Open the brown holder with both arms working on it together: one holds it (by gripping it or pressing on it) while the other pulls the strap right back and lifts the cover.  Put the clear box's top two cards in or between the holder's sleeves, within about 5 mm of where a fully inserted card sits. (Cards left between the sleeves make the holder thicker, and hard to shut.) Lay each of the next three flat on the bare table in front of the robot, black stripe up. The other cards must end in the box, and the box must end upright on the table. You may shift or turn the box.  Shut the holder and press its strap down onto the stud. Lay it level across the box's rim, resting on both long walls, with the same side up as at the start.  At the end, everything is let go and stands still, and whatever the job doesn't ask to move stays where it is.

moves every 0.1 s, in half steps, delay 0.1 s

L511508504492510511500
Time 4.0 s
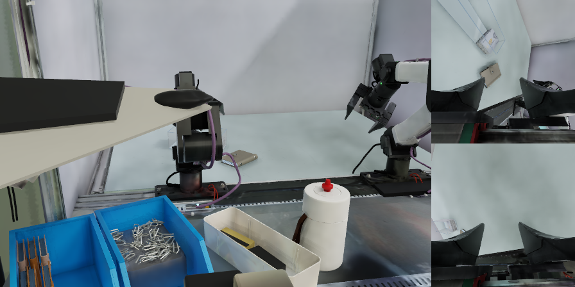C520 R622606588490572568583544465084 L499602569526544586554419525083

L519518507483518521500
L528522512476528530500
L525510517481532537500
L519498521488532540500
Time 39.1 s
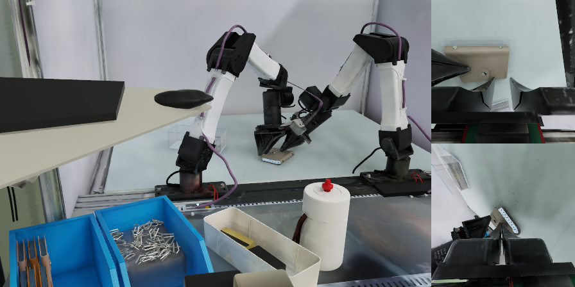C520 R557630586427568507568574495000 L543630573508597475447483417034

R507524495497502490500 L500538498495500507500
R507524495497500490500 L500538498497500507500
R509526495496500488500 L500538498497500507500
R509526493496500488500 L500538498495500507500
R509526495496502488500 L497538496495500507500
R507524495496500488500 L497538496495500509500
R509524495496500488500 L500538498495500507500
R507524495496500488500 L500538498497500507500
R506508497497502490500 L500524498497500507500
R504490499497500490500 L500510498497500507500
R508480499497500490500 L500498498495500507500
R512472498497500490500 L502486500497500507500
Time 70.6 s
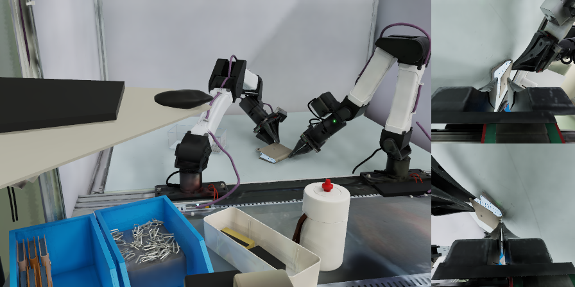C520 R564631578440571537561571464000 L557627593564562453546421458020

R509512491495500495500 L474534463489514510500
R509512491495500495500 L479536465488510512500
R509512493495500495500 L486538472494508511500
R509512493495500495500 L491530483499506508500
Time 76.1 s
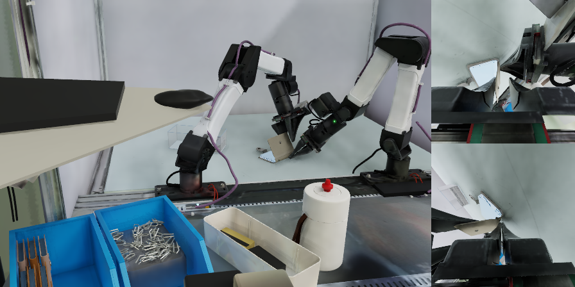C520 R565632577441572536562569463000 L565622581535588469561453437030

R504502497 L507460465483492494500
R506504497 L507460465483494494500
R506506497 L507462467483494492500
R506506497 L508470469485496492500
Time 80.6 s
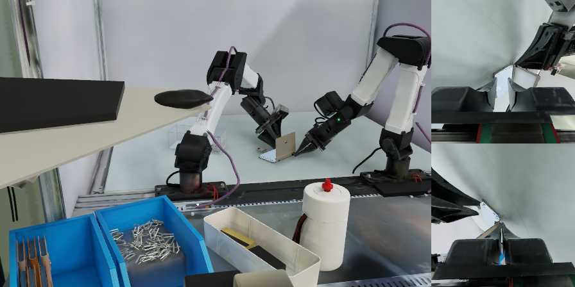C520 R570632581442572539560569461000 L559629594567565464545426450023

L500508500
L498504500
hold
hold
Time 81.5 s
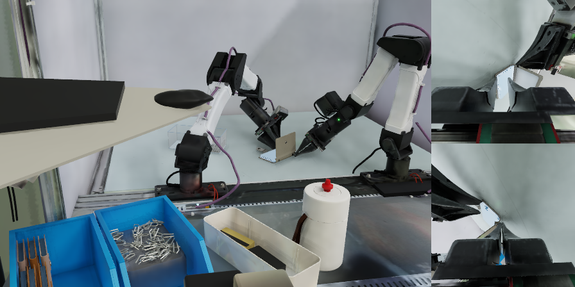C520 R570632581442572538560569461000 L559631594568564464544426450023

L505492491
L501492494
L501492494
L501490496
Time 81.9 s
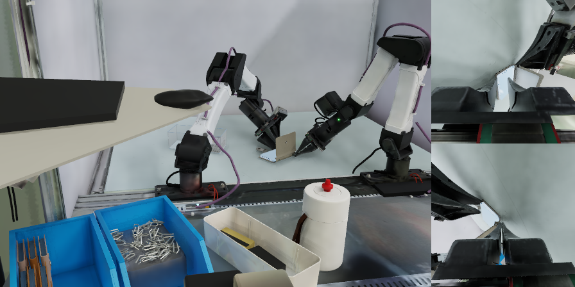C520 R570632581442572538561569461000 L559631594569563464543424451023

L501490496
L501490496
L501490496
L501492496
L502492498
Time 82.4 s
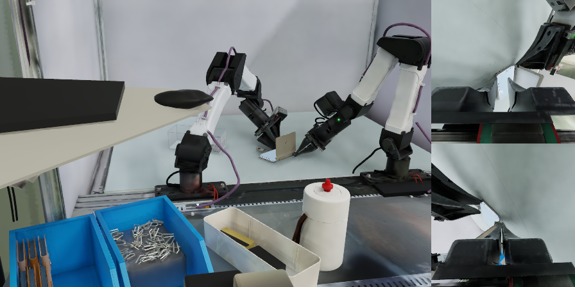C520 R570632581442572538561569461000 L559631594569563464544425450023

L502492498
L502492500
L502492500
L502492500
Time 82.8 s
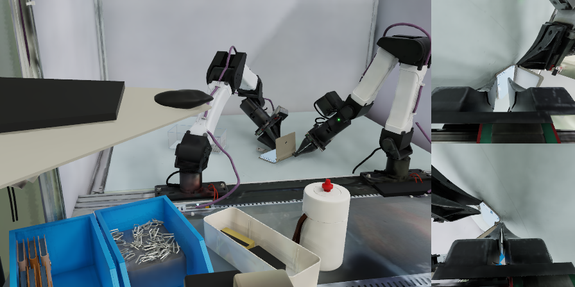C520 R570632581442572538561569461000 L558631594567565465545426449023

L502492500
L502494500
L502494500
L502494500
L502494500
L502494500
L502496500
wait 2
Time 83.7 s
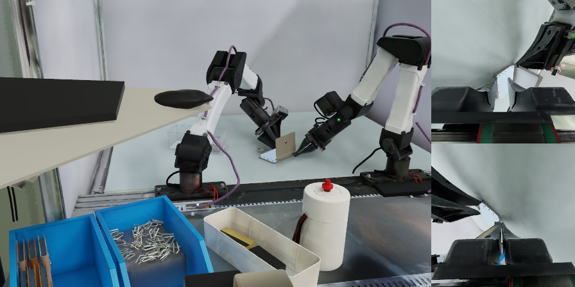C520 R570632581442572538561569461000 L558631593567565465545426449023

hold
L499498504
L497498507
L495498509
L494498511
L494498513
L494498513
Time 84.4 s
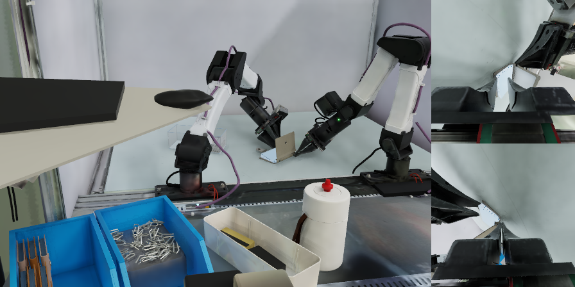C520 R570632581442572538561569461000 L558629593567565464545426450023

L496500513
L498502512
L499504510
L501504508
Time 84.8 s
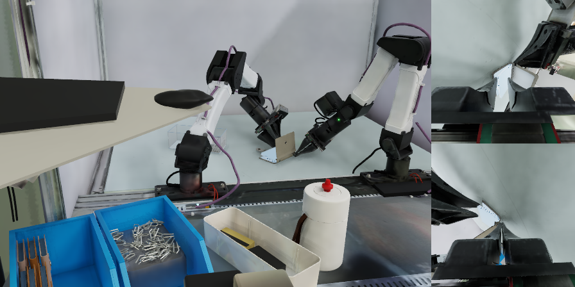C520 R570632581442572538561569461000 L558629593567565464545426451023

L503504506
L505504505
L505504505
L503504506
L503504506
L503504506
L503504504
L503504504
L503504504
L503502504
hold
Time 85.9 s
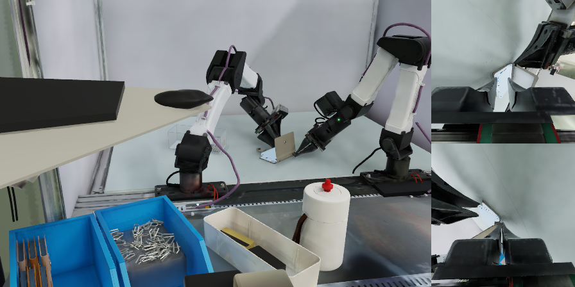C520 R570632581442572538561569461000 L558629593567565464545426450023

hold
hold
hold
hold
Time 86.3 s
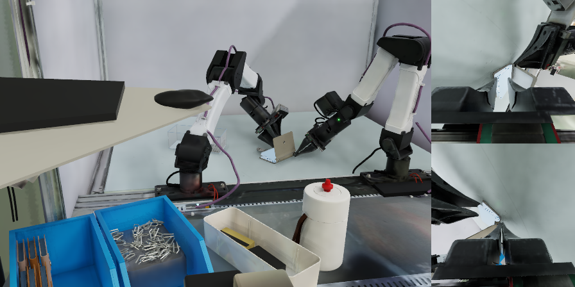C520 R570632581442572538560569461000 L559629593568565464545426450023

hold
L501500496
L505496493
L508490489
L512484484
L515474480
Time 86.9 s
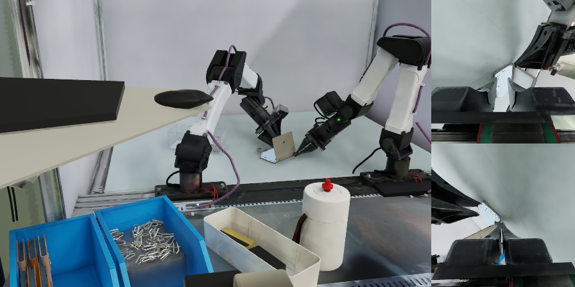C520 R570632581442572538560569461000 L559629593568565465544426449023

L519468475501500504500
L522466470501500508500
L525468466503502510500
L527476462506502513500
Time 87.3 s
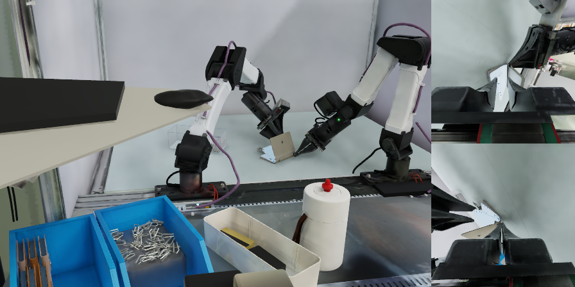C520 R570632581442572538561569461000 L561624592569565467544427448023

L523488462509500519500
L514504474507500517500
L506518483503500518500
L493530497500498516500
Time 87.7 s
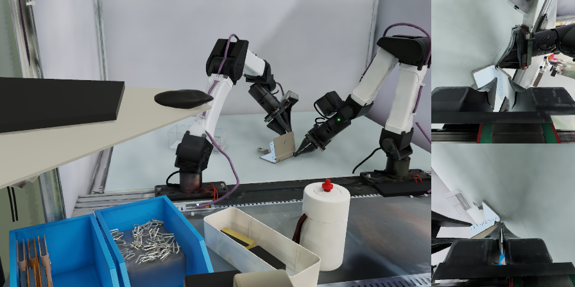C520 R570632581442572538561569461000 L566616587568567469544430444023

L484536504500496516500
L485538506500496516500
L485536506502498516500
L485536506502498516500
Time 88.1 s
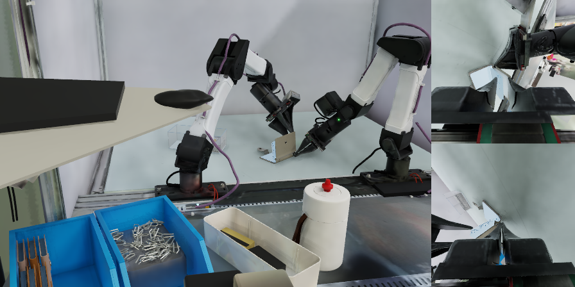C520 R570632581442572538561569461000 L567616586567567469545429445023

L484536504502500514500
L491524505501500508500
L497514505
L500506502
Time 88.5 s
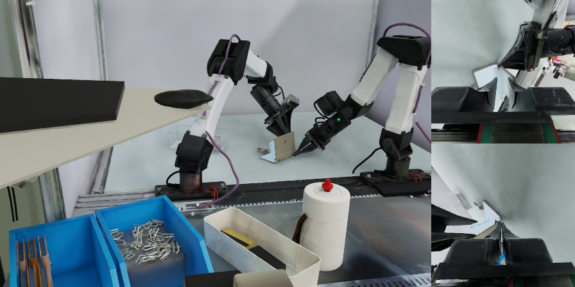C520 R569632582442572539560570461000 L564620586562572470550434445023

hold
L502494502
L502494502
L502494500
L502496500
L502496500
L502496500
L502496500
L502494500
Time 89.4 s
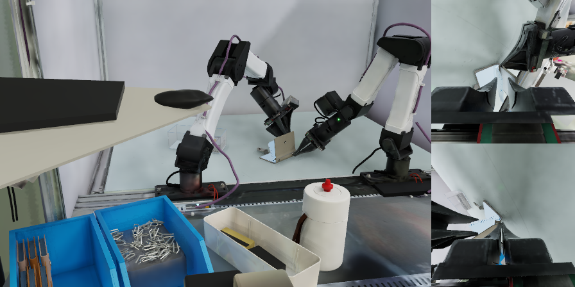C520 R569632582442572539560570461000 L564621587562572470550434444023

R509498491 L502494500
R515496482 L504496497
R524488468 L511490490502500502500
R530480457 L517484481505500503500
R533476451 L524482472509498509500
R533478447 L529478465512498512500
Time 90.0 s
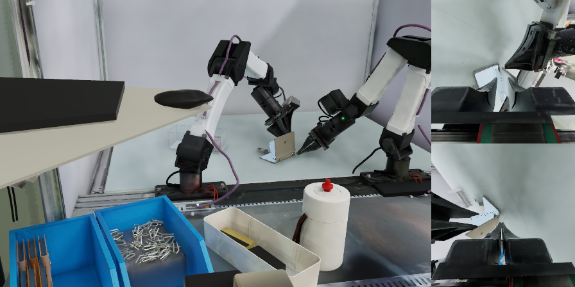C520 R572629578441570539559571462000 L565622585562572469549434444023

R526494458493502495500 L521472479514496512500
R527504462493502493500 L520472487520494513500
R525510466491504491500 L515478492522492515500
R524512470493502491500 L509484495522492515500
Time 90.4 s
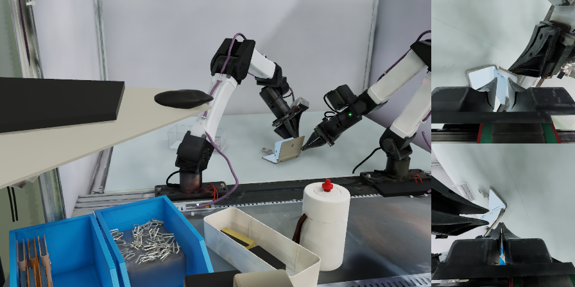C520 R574624573440569539558572463000 L570621580559575470550437441023

R519510479495502493500 L513488492520494515500
R514514488495502495500 L511490494518492513500
R513516490495502495500 L509494495516492514500
R509514493 L508494497516492512500
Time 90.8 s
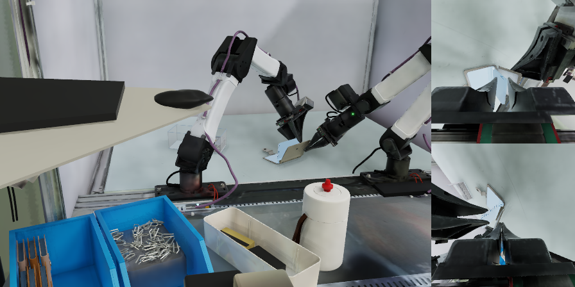C520 R576624571441571538559571461000 L572621578555580475553443437023

R509512495 L509496495514492510500
R507510495 L509498495511494508500
R504504499 L507498495511494506500
L506494499509494505500
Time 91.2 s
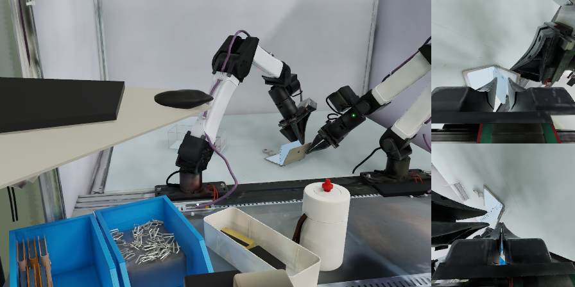C520 R577625570442572537560569460000 L573622576553582477555447435023

L502492502509494505500
L502492502507494505500
L502492502507494505500
L502492502507494503500
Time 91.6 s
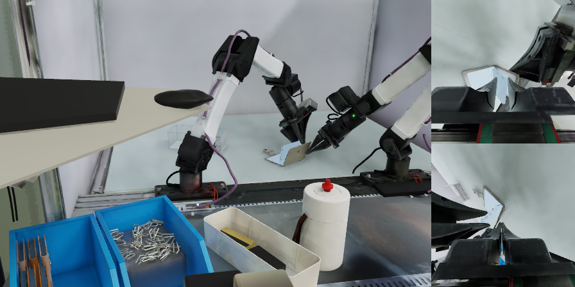C520 R577625570442572538560569460000 L574622576553582478555447435023

L500492502507496503500
L500492502504496501500
L499492504
L499494504
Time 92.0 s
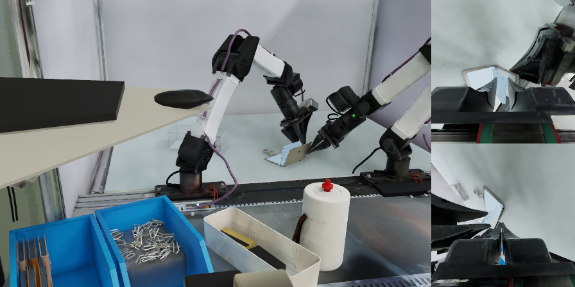C520 R577625570442572538560569460000 L574622575551584481557450435023

L499494504
L499494504
L499494504
L499496504
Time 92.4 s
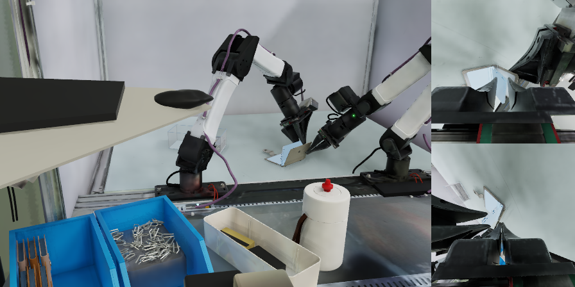C520 R577625570442572538560569460000 L574621576551584481558450436023

hold
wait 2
R504500489 L503498495
R511500480 L507496491
R518502471 L512494486502500502500
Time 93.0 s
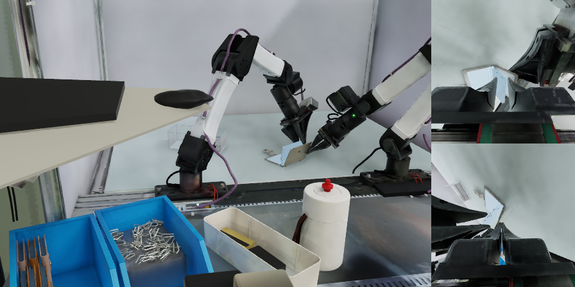C520 R577625570442571538560570461000 L574621576552584481558450435023

R523512464 L515494482505500503500
R522520470495500493500 L519494479505500503500
R517524479493502491500 L521494477505500505500
R514524486493502491500 L514486486505498505500
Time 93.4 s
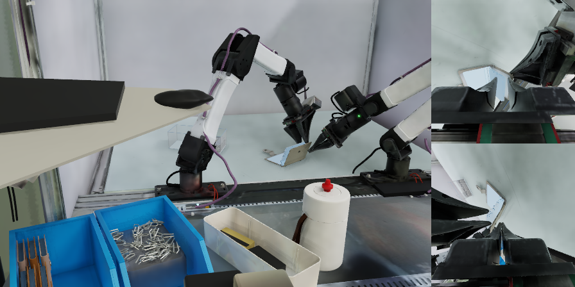C520 R578623567440569540558572463000 L576620573551584483557452434023

R510522488493502493500 L507478493505498505500
R511520490495500495500 L504478497505498503500
R509518491495500495500 L499472504
R509516491495500495500 L499468506
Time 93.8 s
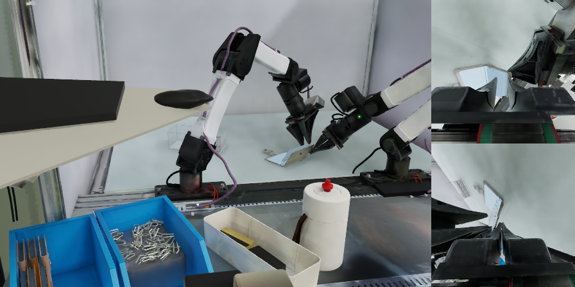C520 R579624566441570539559571462000 L577619572549586484558454433023

R505508495 L499468506503498504500
R502504498 L495468507
L493470507
L491470507
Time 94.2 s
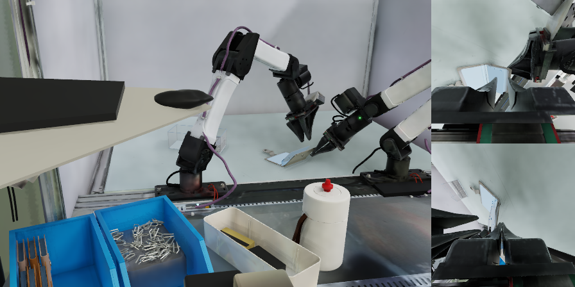C520 R580626565442572538560569460000 L577616573549586485559455433023

L493472507
L495478505
L497484505
L497486505
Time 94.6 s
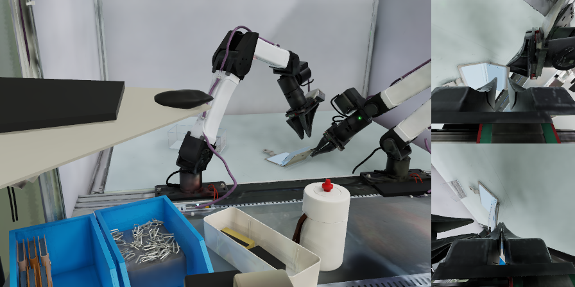C520 R580626565443572538561569460000 L577613572548586485559455433023

L497488505
L499490506
L497494505
L497498505
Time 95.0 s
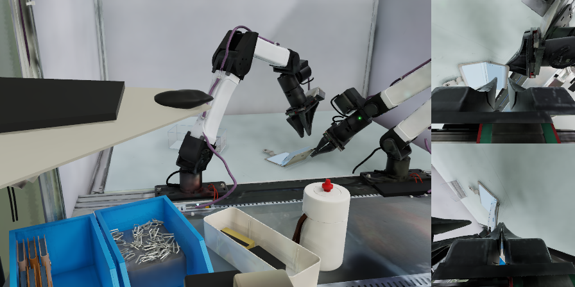C520 R580626565443573538561569460000 L577612573548586485560456433023

L498500502
hold
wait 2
L473496510502496500500
L447492522502490500500
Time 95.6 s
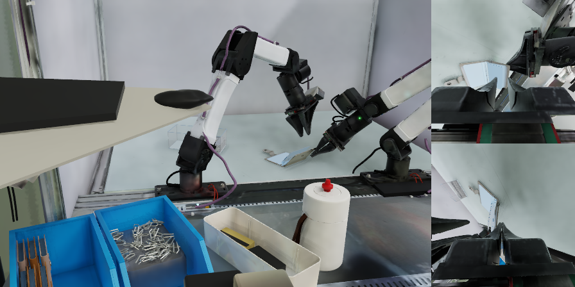C520 R580626565443573538561569460000 L576612573548587486560456433023

L420488530502484500500
L433496524500486500500
L434506520498486500494
L434518518496488501494
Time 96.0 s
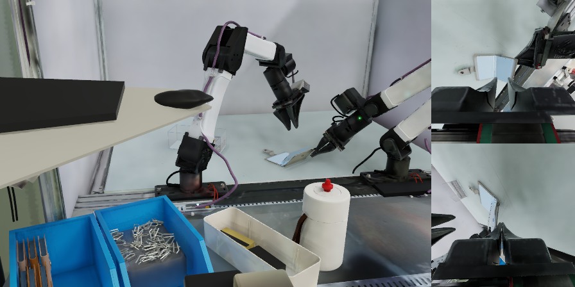C520 R580626565443573538561569460000 L566607579550586492565457437022

L420524518496486501500
L440518517498488498500
L440512521499486496500
L443512523499488494500
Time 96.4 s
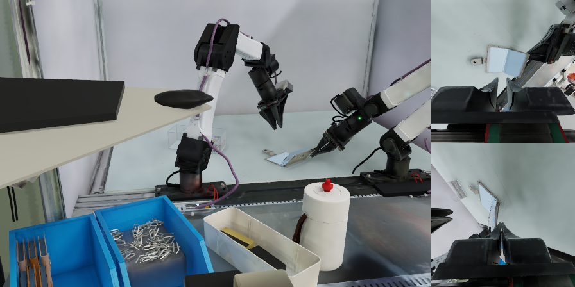C520 R580626565443573538561569460000 L554608583549587495571457444018

L431518522499486496500
L446518518497490496500
L444516518497490494493
L444516518497490492493
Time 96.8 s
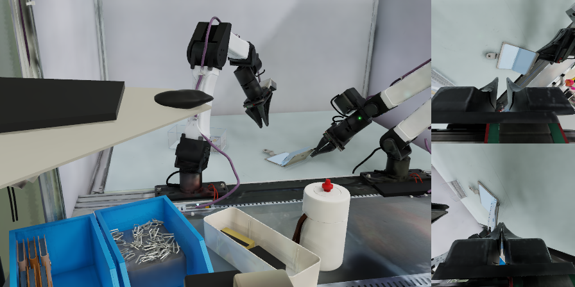C520 R580626565443573538561569460000 L543608588549587501575458450017

L432518518497488492495
L445516514497490492500
L447514514497490492500
L449514514497490492500
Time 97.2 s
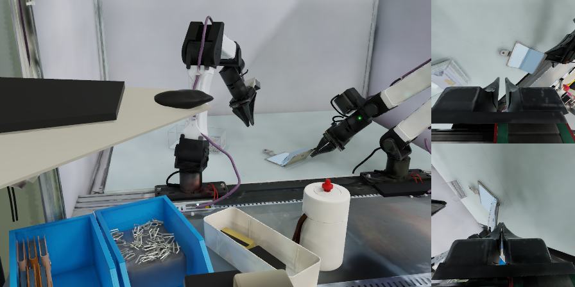C520 R580626565443573538561569460000 L531609593549587506579458456011

L436516516495488491500
L449516512495490491500
L445516510495490491500
L449516508493492491500
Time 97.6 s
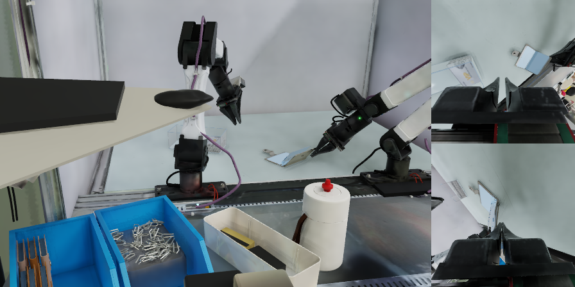C520 R580626565443573538561569460000 L520609598549586511582458462011

L439518511493488491500
L452518505491490491500
L449518510491490491489
L449520514491490491489
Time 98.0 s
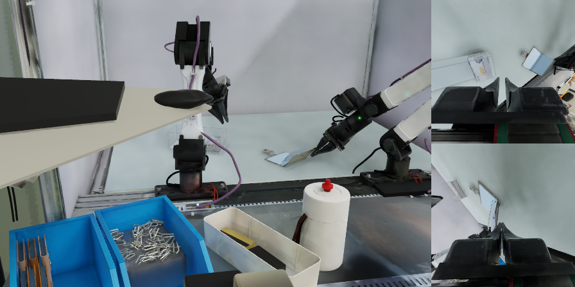C520 R580626565443572538560569460000 L509609601549586516585458468008

L442520521490490489495
L454522519490490489500
L486544504487496482500
L519558491484502476500
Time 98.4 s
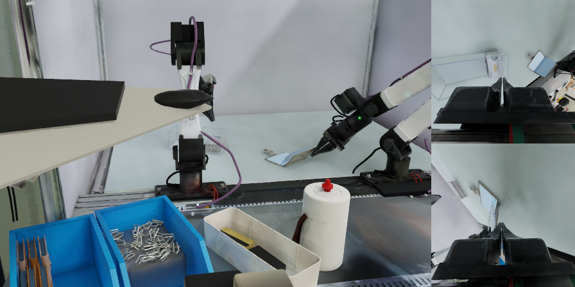C520 R580626565443572538560569460000 L499608605548585521587457475000

L536566487486506472500
L536572485484504472500
L534566487486504474500
L533556491491504477500
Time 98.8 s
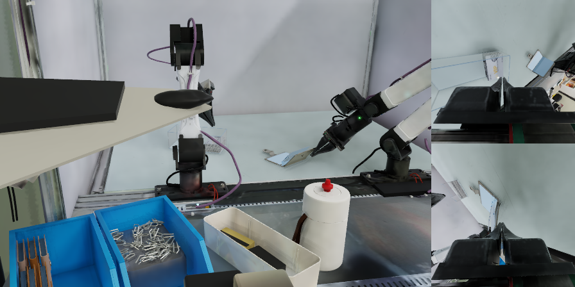C520 R580626565443572538560569460000 L501613604554582517583450476000

L529550494491502479500
L527550490491502479500
L527550490489502479500
L527552488489502479500
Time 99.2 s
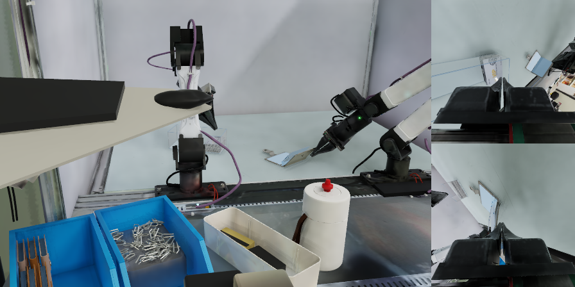C520 R580626565443572538560569460000 L503616604558580517581446475000

L525548488489502481500
L520542487489500483500
L518536487490500485500
L516532487490500487500
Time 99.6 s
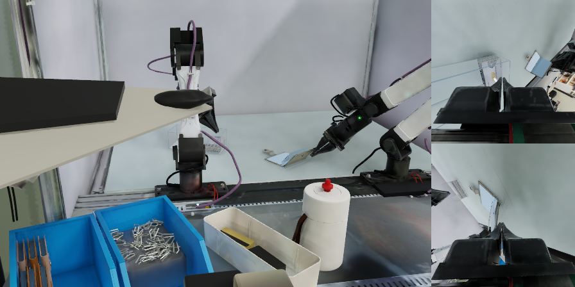C520 R580626565443572538560569460000 L504619604561578516579443475000

L516532487488500488500
L516532486488500490500
L512530486488500490500
L509518491493500493500
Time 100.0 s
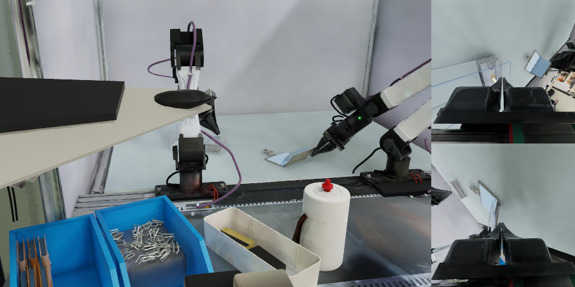C520 R580626565443572538560569460000 L505621603563576514577441476000

L506504497
L502496502
L500496502
hold
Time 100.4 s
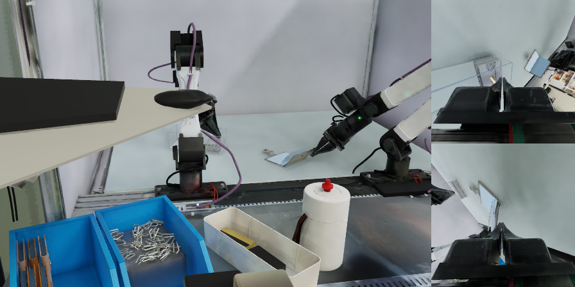C520 R580626565443572538560569460000 L506623603565575512575438477000

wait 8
L498506498
L498516498
L498520498
L498526498
L492522501
L486518504
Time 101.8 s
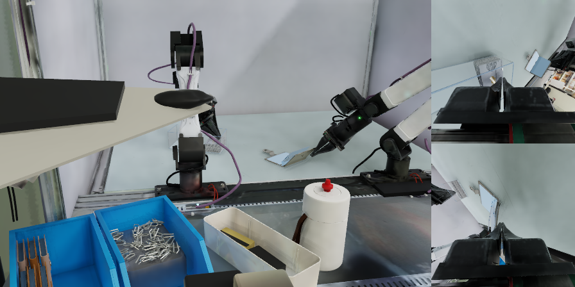C520 R580626565443572538560569460000 L506624602566575512575438477000

L481516505
L479516507
L479514507
L479510509
